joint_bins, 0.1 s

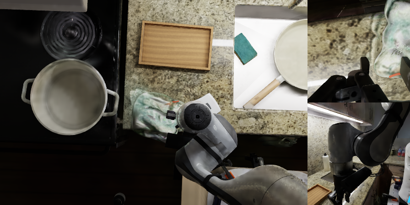R joints 5 -5 43 -146 4 144 54, 306 336 93, 0 -1 -100, 14 99 0, 41. Camera 265 449 1400, 7 0 -100, 4 -100 0

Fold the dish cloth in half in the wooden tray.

128 128 128 128 128 128 128 117
